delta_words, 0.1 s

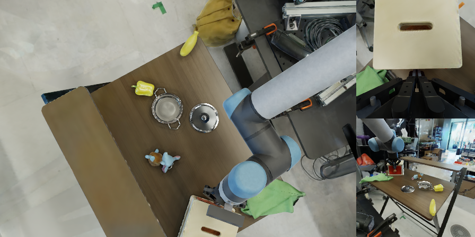R 122 1012 -161, -11 94 -32, -94 0 34, 1. Camera 1105, 0 100 8, 100 0 0

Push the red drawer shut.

R away 2 tipaway 0 close 1
